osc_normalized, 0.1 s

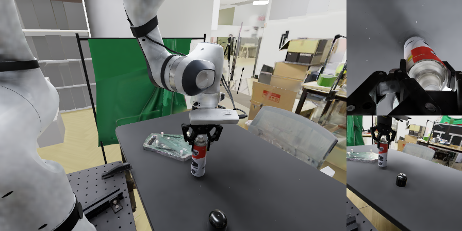R 431 127 129, -1 -1 -100, -94 34 1, 53. Camera 152 -287 491, 35 83 -43, 92 -39 0

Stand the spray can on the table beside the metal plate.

[0.000, 0.000, 0.000, 0.000, 0.000, 0.000, 0.69]
